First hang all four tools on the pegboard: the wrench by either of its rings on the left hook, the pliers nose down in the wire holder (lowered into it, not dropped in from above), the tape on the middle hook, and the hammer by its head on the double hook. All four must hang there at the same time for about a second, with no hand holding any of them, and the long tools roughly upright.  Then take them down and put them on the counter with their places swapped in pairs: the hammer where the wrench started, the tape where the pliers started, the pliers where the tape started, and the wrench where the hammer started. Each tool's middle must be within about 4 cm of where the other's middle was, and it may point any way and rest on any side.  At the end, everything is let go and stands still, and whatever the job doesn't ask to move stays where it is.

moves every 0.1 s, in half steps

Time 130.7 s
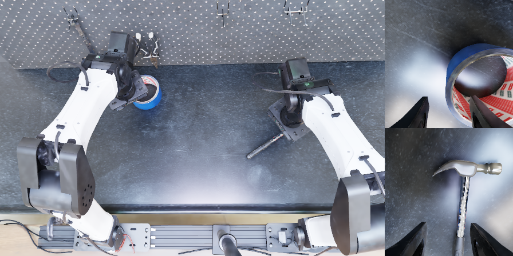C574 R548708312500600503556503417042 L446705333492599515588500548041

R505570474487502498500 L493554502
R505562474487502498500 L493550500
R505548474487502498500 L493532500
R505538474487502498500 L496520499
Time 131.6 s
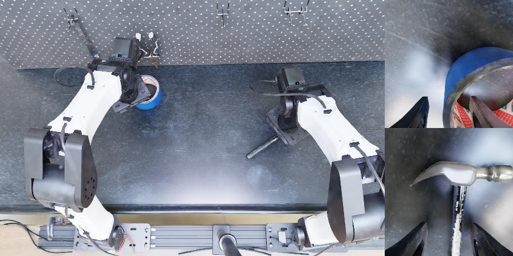C574 R549716310500600499555499417042 L446712333492599513588501548041

R502512491 L497506500
R501506496
R501506496
R501506496
R501506496
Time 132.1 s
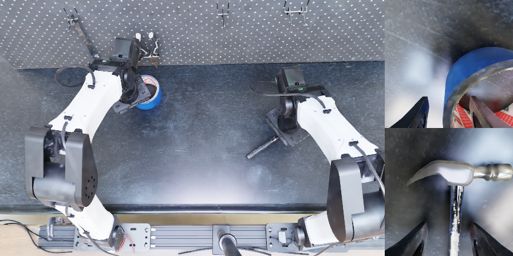C574 R549717309500600498555498416042 L446713333492599513588501548041

R501506496498500499460 L497500500501500498460
R501506496498500499460 L497500500501500498460
R502506491497500498483 L498500496498500499483
R502504491497500498492 L501500496498500499490
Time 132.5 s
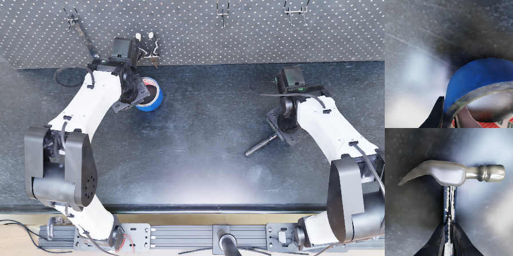C574 R548717310500600499554499416009 L445713333492599514588500548010

R503504492497500498491 L500500497498500499490
R502504491497498498491 L500500497498500499490
R503486492 L501480496
R502468494 L501460498
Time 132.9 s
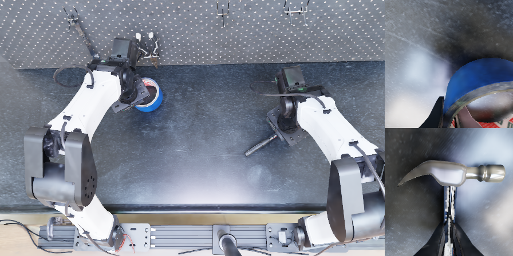C574 R549717309500600497554498416009 L445713332492599511588502548010

R502448501 L508440503506504502490
R499428522507498500491 L516418522517506501490
R495418549532486501491 L539400532541520506490
R496414562550474500491 L557388534560532513490
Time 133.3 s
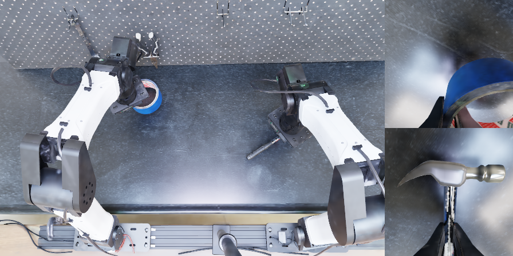C574 R549711308501600497555497417009 L447706331491598516590501544010

R498402572569458495491 L582386525574542521490
R501400574578444489491 L587398508574544529490
R507400570581438479491 L585404507574542531490
R507398570585436471491 L582402507577538534490
